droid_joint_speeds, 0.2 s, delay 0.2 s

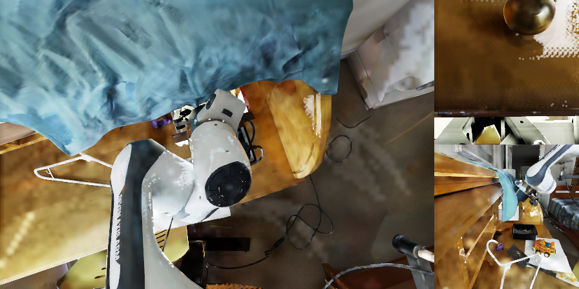R joints -39 29 35 -118 25 175 -54, 719 -76 187, 59 19 -79, -30 95 0, 49. Camera 544 -123 773, 10 0 -99, 0 -100 0

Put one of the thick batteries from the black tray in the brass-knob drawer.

[-0.02, 0.00, 0.02, -0.01, 0.00, 0.01, 0.00, 0.23]
